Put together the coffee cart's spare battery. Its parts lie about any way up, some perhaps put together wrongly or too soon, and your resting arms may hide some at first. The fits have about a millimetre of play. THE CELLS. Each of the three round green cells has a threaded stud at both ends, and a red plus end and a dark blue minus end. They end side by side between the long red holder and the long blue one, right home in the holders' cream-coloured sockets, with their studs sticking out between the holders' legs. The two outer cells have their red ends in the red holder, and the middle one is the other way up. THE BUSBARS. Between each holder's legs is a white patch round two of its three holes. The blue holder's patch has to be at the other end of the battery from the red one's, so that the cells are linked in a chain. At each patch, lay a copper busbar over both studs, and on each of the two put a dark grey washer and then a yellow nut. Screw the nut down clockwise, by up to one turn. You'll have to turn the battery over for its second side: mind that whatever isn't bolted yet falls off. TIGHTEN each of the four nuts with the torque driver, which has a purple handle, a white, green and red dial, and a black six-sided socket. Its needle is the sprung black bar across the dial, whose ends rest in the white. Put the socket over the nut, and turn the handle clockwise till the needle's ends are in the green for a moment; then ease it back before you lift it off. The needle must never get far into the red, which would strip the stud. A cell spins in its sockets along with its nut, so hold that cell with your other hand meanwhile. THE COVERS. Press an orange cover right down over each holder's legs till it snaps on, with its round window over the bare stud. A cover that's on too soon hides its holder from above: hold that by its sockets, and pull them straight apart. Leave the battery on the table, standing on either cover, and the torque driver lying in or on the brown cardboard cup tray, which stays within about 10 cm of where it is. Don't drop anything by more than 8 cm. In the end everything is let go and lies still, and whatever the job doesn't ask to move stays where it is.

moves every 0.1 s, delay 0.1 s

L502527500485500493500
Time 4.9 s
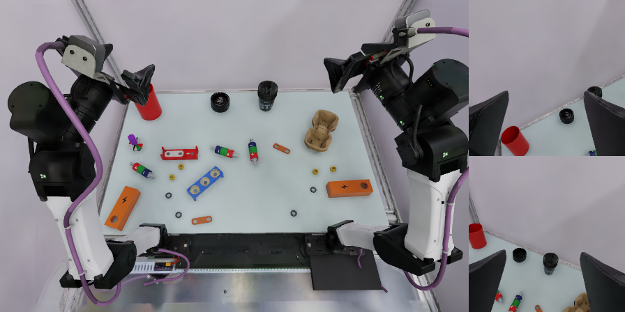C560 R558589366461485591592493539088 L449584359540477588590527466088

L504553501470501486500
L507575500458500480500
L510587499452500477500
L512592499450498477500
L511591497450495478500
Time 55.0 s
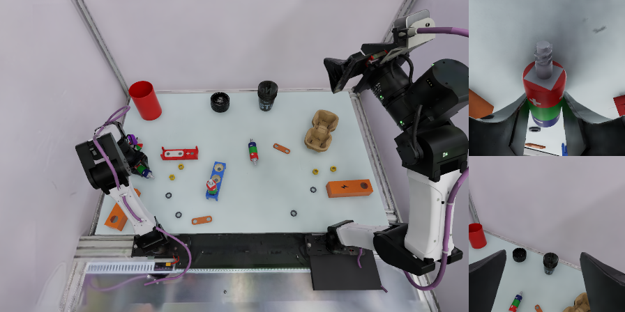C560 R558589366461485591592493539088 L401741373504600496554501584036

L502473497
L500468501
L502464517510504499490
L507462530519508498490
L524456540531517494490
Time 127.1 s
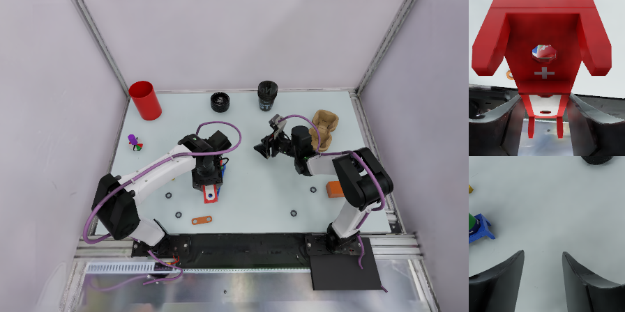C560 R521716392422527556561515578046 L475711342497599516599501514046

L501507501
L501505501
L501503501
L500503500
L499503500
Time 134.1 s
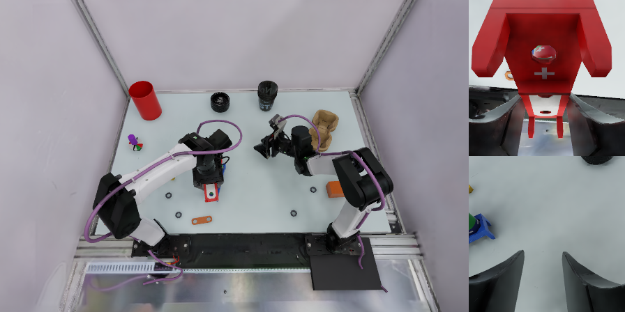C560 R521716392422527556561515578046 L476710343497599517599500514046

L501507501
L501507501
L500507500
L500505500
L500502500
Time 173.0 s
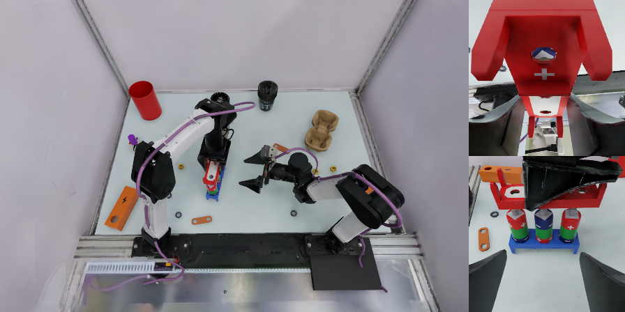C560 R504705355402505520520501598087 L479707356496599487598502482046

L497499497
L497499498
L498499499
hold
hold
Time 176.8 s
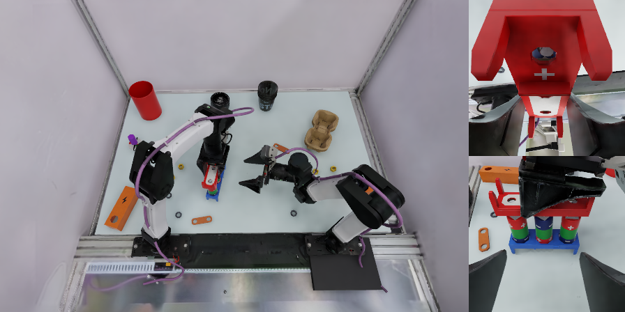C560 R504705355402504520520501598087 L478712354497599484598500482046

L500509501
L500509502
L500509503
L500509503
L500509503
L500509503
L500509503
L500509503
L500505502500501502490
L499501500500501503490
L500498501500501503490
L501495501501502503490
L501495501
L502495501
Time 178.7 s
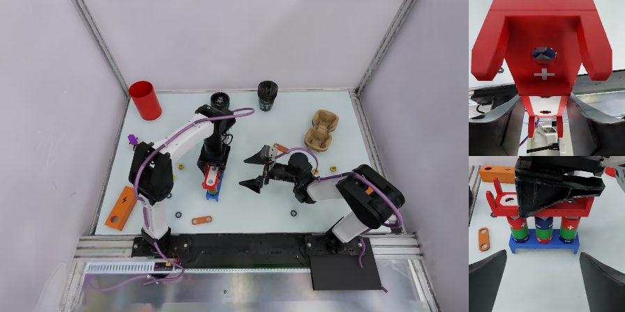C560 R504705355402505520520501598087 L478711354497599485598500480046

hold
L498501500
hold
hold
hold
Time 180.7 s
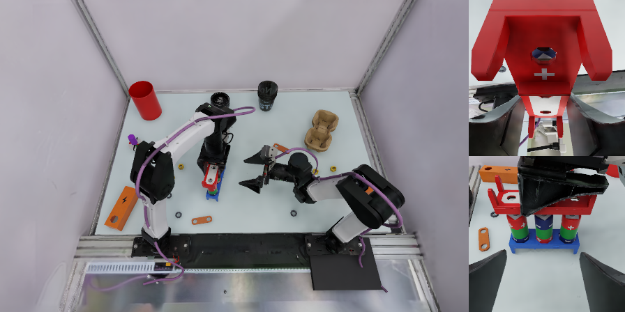C560 R504705355402505520520501598087 L478711354496599485598501480046

hold
hold
hold
hold
L500503499
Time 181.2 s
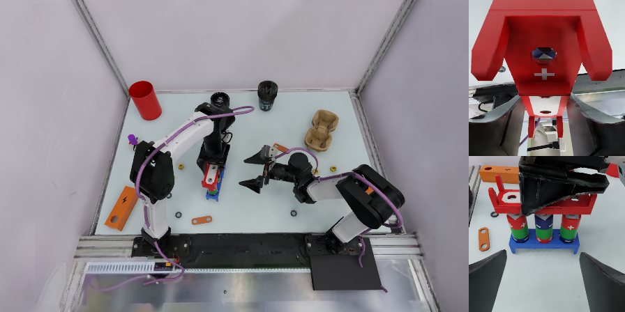C560 R504705355402505520520501598087 L478711355497599484598500481046

L500506499499500501490
L500508499498500502490
L499510499497500503490
L499508499497500502490
L499505499
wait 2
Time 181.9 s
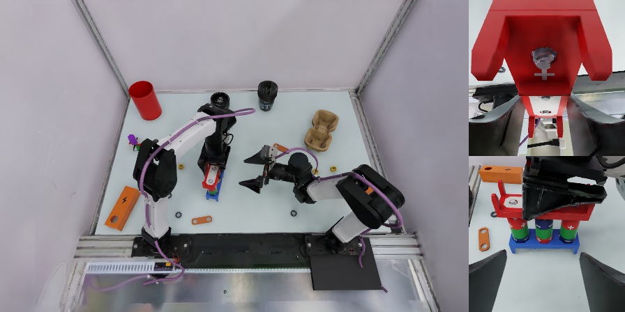C560 R504705355402505520520501598087 L478713355495598481598502480046

hold
L501502500502500499490
L502504501503500498490
L502506500503499498490
L502505500503499497490
L501504500503499497490
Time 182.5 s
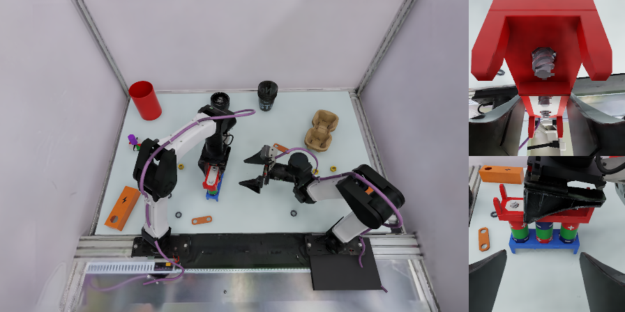C560 R504705355402505520520501598087 L478715355495598482598501480046

L501503500503500498490
L501503499503500498490
L501503499503500498490
L500504499503500498490
L500504498
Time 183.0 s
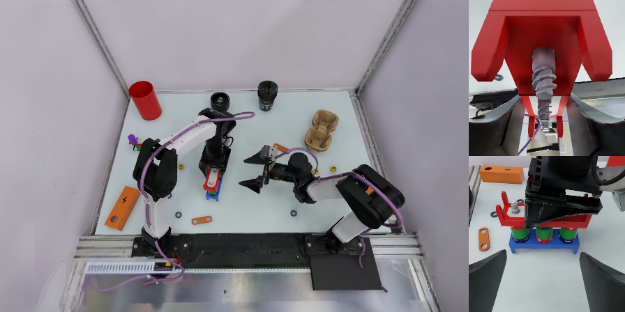C560 R504705355402505520520501598087 L478718355496598482598500481046

L500504498
L500503498
L500503498
L500502498
L500502498
L500502498
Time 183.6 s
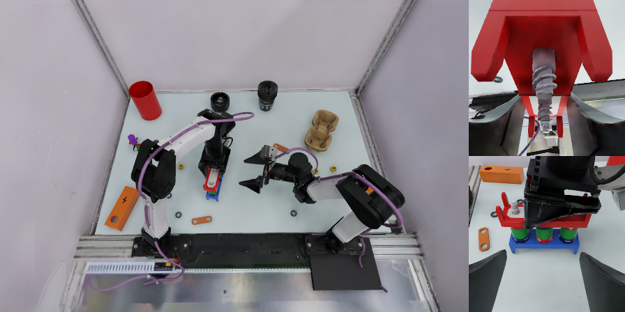C560 R504705355402505520520501598087 L478718355497599484598500481046

L500502498
L501502499
L501502500
L501502500
L501502500
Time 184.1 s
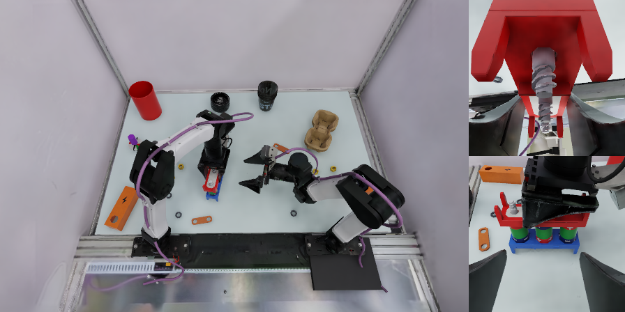C560 R504705355402505520520501598087 L478718354498599484598499481046

L501501500500500501522
L501500500500500501522
L501499500500500501520
hold
hold
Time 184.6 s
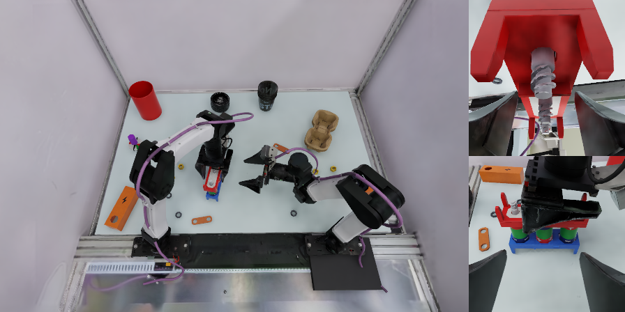C560 R504705355402505520520501598087 L478719354498599485598499481067

hold
L499494498498500502500
L497489496498500502500
L495482494496499503500
L494476492496499503500
L495468494497500503500
L496463494497500503500
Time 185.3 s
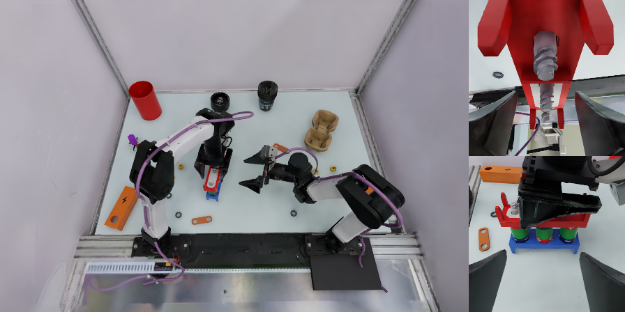C560 R504705355402505520520501598087 L478715354497598483598500481067

L502463503503506497500
L506467511508513493500
L502473498513526488495
L498474483517536484495
L493474465520545481492
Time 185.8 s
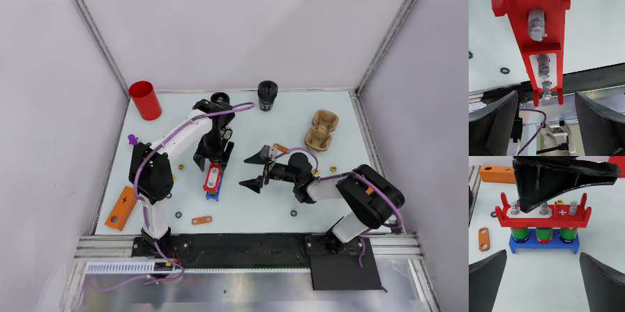C560 R504705355402505520520501598087 L478706355500599488595496469065

L492475458521549479495
L496481461523551477492
L499487466523552477495
L504502470525552476493
L508512473527552475500
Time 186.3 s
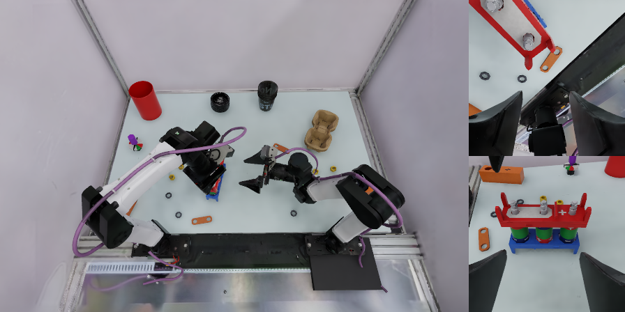C560 R504705355402505520520501598087 L473699336523597506562490422055

L508534476525543477494
L508546481524535479500
L508557489516523485500
L510560497510515490500
L509549500504508495500
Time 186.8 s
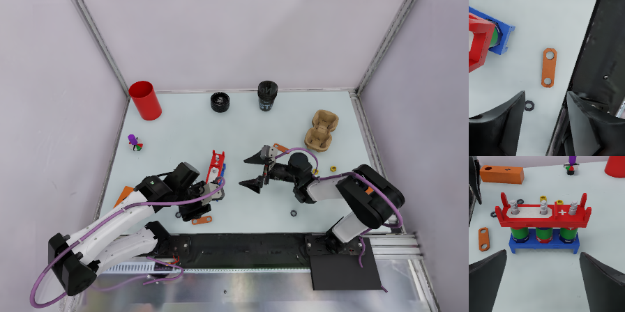C560 R504705355402505520520501598087 L468718323545588512523501403049

L506541499500505498500
L508519502501504497500
L511506504502504495500
L512498505503503495500
L511497504503503495500
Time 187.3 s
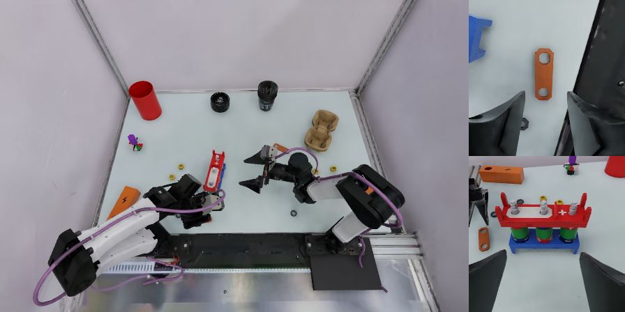C560 R504705355402505520520501598087 L467732321544589509519500402049

L508498503502502496500
L507498502501502497500
L506498501501502497500
L505498501
L503499500
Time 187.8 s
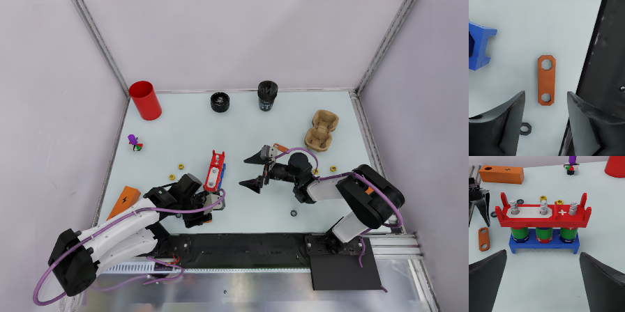C560 R504705355402505520520501598087 L469731322547588510518501402049

hold
hold
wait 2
L504508503502501499500
L507515506503502497500
L508517508504502497500
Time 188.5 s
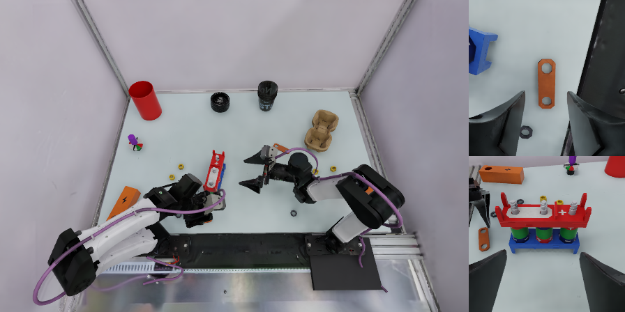C560 R504705355402505520520501598087 L470732322549587510516502401049

L505515506503501498500
L504510505502500498500
L502508503501500499500
L500509501
L499508500499500501500
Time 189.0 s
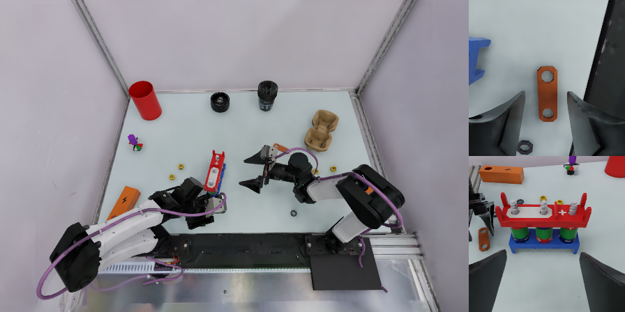C560 R504705355402505520520501598087 L471738323549586510515503401049

L498508499
L497508499499500501500
L497508498499499501500
L498505499
L499502500
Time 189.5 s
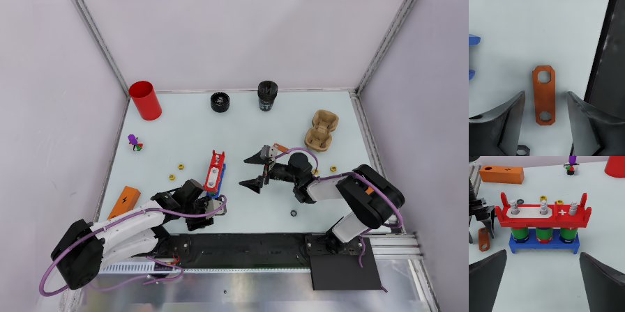C560 R504705355402505520520501598087 L470741322548587508514502401049

hold
hold
L499500501500499501464
L499500501500499500464
L499500501500499500474
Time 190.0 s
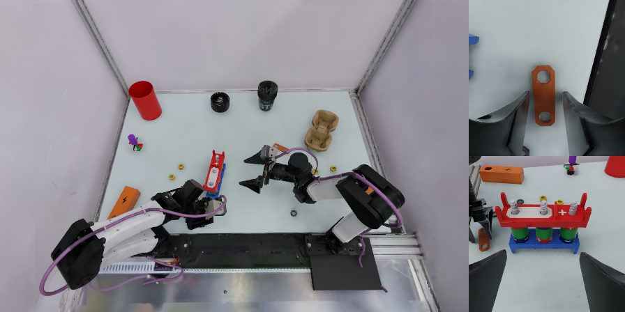C560 R504705355402505520520501598087 L470741322548587508514502401032

L499500501500499501489
L499500501500499501489
L499500501500499500489
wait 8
L498497498499500502490
L495494495498500503490
L494490495497500503490
L494486494497500503490
L496480496498500503490
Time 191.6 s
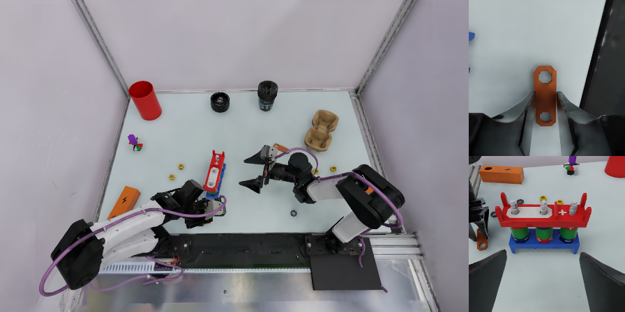C560 R504705355402505520520501598087 L469741320546588506514500401024

L499476500
L496475497498500502490
L492476492495500505490
L489463490495499506490
L490449490495499506490
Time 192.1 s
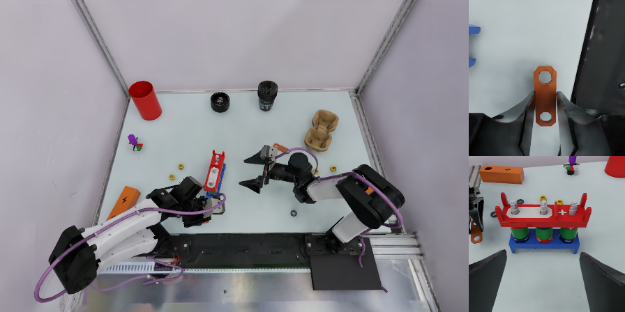C560 R504705355402505520520501598087 L467734319545589505514498401024

L496431502498490503490
L499423510499482502490
L502422523501469501490
L504425533501460501490
L509442544501450499490
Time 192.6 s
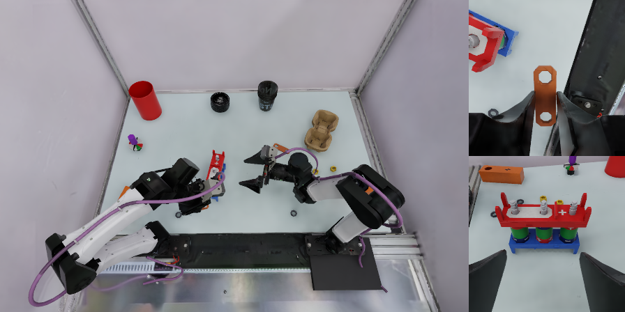C560 R504705355402505520520501598087 L470706325546587515529501404024

L513455553502445497490
L511477554502441496490
L511489554503440496490
L513496552503443496490
L515497551505447496490
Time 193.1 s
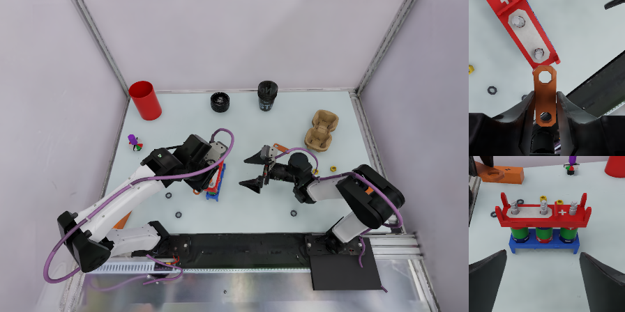C560 R504705355402505520520501598087 L474697342528589536579500438024

L519496547507459495490
L521498543508470494490
L513505527507481496490
L505510515505489498490
L501506508505493499490
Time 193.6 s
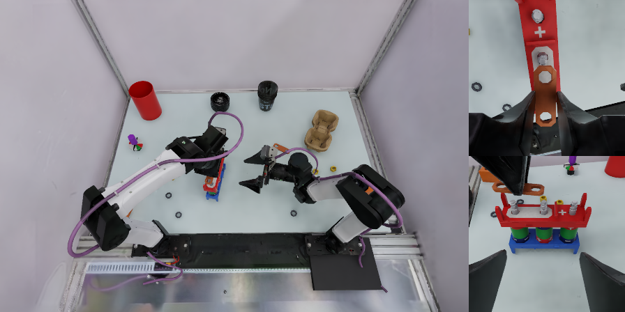C560 R504705355402505520520501598087 L478701353512589544596501473025

L499505505503495501490
L500498505504497500490
L501496506504497500490
L500496506504498500490
L500496506504498500490
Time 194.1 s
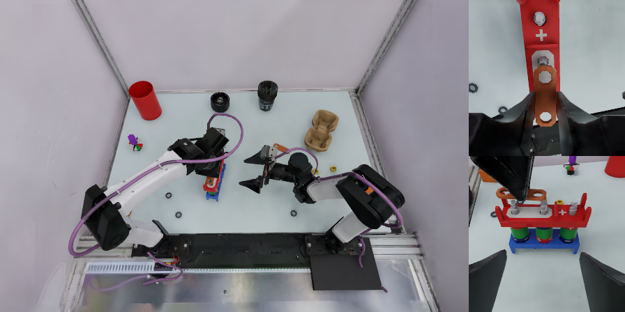C560 R504705355402505520520501598087 L479704354510589545597500477025

L500496505503498500490
L500497503
L501498502
L501498501
L501498500
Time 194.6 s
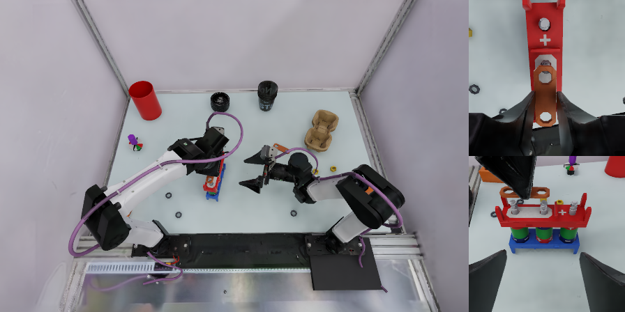C560 R504705355402505520520501598087 L478703356509588547598501479025

L501498500
L502498499
L501498499
L501499499
hold
hold
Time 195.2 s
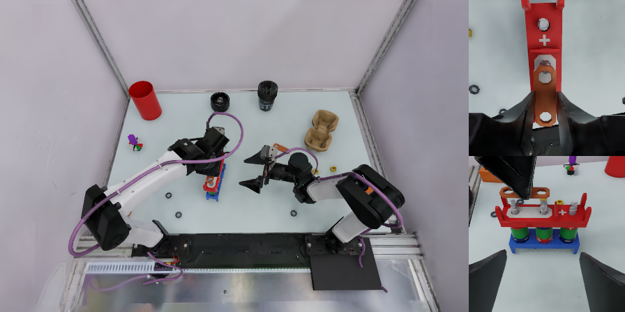C560 R504705355402505520520501598087 L478703356509588547598501479025

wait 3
L502501502502500499490
L502504503503499499490
L502504503503499499490
L500507501
L497512498
L495515496
L495513496
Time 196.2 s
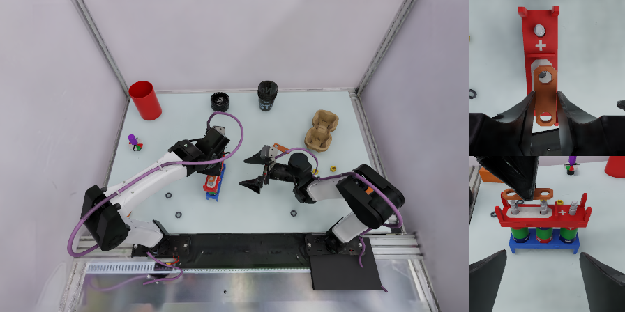C560 R504705355402505520520501598087 L480703356511586550598500479025

L496509498
L497507499
L497507499
L496507498
L496507498
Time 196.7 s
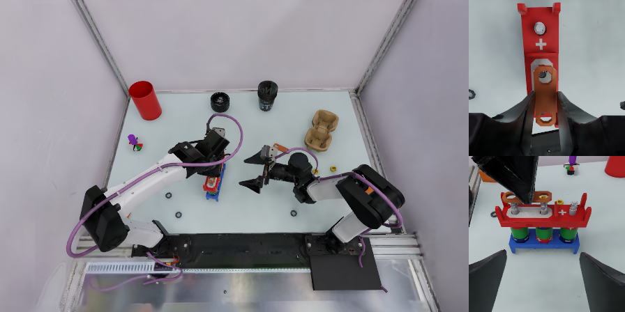C560 R504705355402505520520501598087 L480704356511586550598500480025

L496506498
L498503499
hold
hold
hold
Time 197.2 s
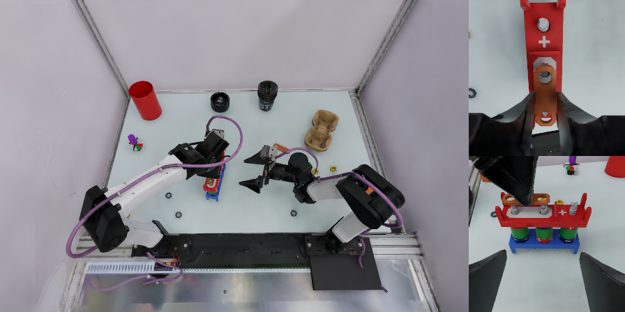C560 R504705355402505520520501598087 L479706356509586550598501480025

L500502500
L501503500
L501503500
hold
hold
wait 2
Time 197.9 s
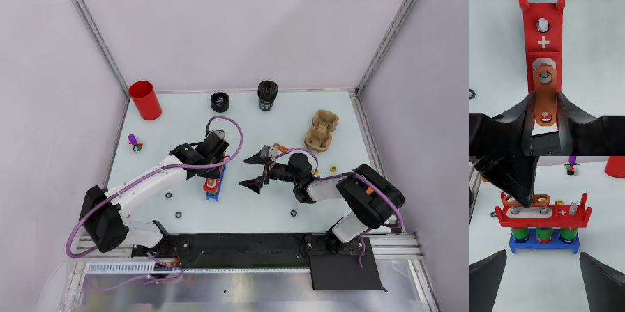C560 R504705355402505520520501598087 L479706356510586550598501480025

hold
L499502500
L499501500
L499501500
hold
hold
hold
L499500501
L499500501
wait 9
L499500501
hold
hold
hold
hold
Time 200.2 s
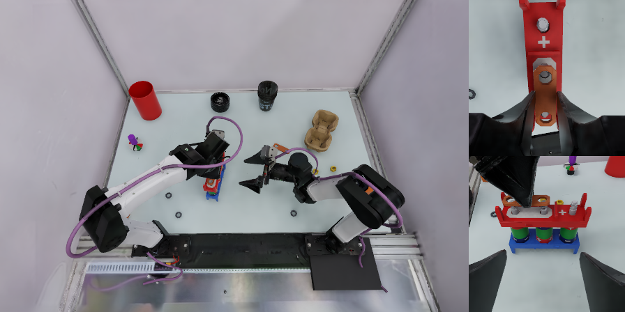C560 R504705355402505520520501598087 L479707356509586550598501480025

hold
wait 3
L501502500499500501490
L500504500
L500505500498500502490
L501506500
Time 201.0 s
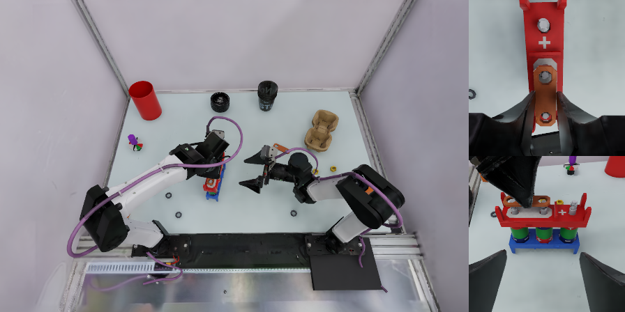C560 R504705355402505520520501598087 L478707356509586549598501480025

L500505500
L500503500
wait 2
L501504501
L502506502
L503507502501500500490
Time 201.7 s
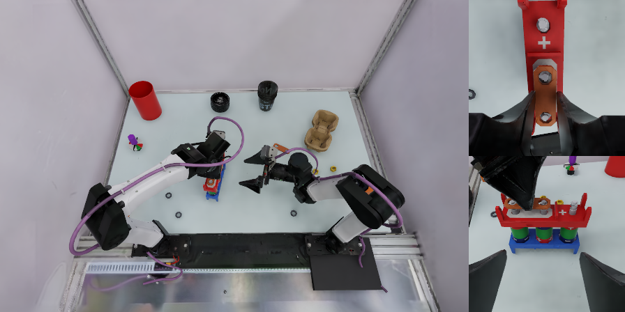C560 R504705355402505520520501598087 L479708356508587549598502480025

L501509500
L499510499500500500490
L498510498499500501490
L499505499500500501514
L500504499500500500510
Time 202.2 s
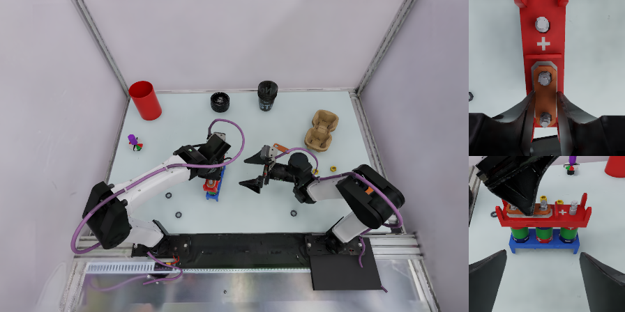C560 R504705355402505520520501598087 L479711356508587548598502480025

L499503499500500500508
L499503498
L499503498
L499503498
L499502499
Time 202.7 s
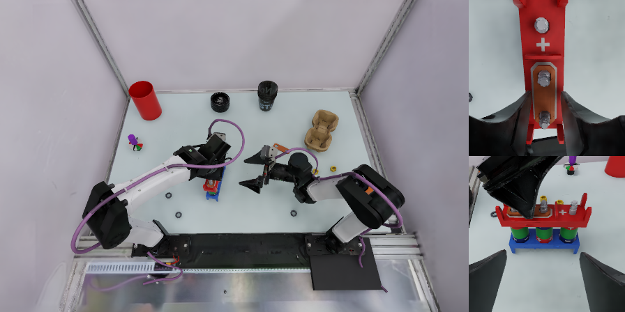C560 R504705355402505520520501598087 L479712356508587548598502480034

hold
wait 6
L498496498499500501500
L497492496498500502500
L495486494497500503500
L493480492497500504500
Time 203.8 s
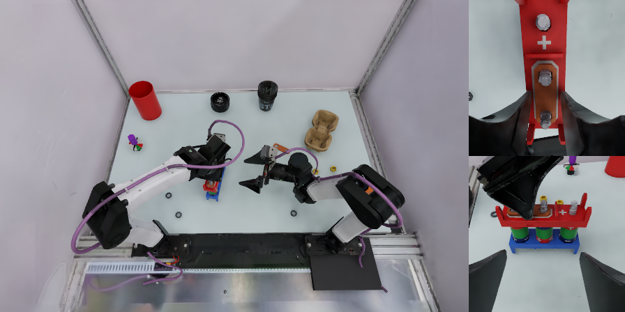C560 R504705355402505520520501598087 L478712355507588547598503479034

L495469495498500502500
L496464496
L490462489496498502500
L483464482494495502500
L463472466490491503504
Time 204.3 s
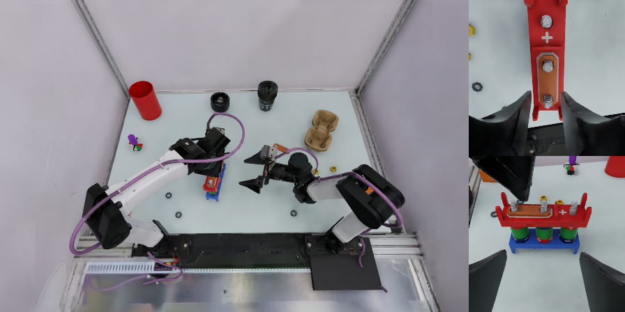C560 R504705355402505520520501598087 L477702355506588546598504479034

L446476454488487502500
L437479452490484499508
L438482454493483496505
L444511460493484497506
L451538465492486499500
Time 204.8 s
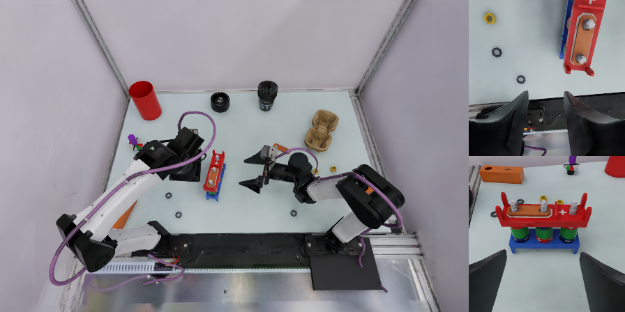C560 R504705355402505520520501598087 L459692343504590544600499494042

L462562475493488499500
L473568487497490498500
L487570495500494498500
L495570499500498499500
L499558497498500500500
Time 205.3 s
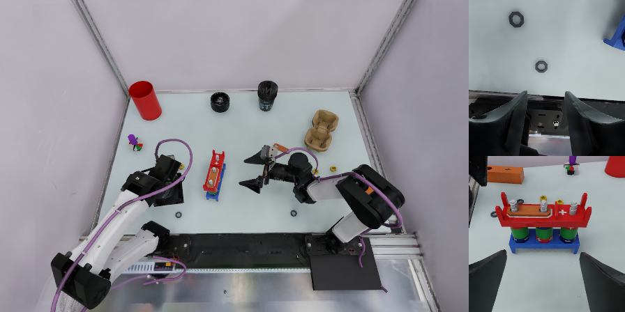C560 R504705355402505520520501598087 L444717331497593536599499511044

L498546495497501501500
L500523500
L501510502
L502501504
L501500502
